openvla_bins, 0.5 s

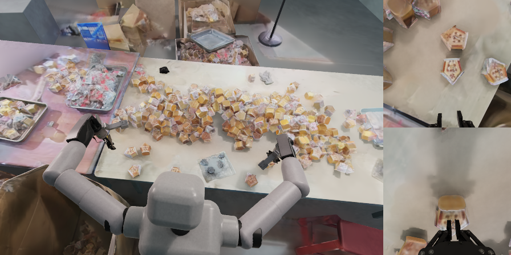R 508 208 1342, 7 44 90, -59 -71 39, 6. L -479 111 1274, 9 52 85, 39 77 -51, 29. Camera 1276, 2 -56 -83

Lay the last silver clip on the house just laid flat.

128 128 128 128 127 127 107 128 128 128 128 128 128 109
